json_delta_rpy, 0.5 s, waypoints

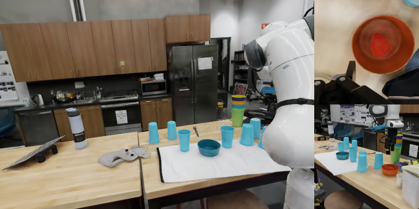R 466 -489 146, 1 0 -100, 96 26 1, 88. Camera -204 439 494, 94 -24 -25, -27 -96 -9

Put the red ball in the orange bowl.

{"arm": {"position": {"x": -1.1, "y": -2.1, "z": -0.1}, "rotation": {"roll": 0.0, "pitch": 0.4, "yaw": 0.0}}}
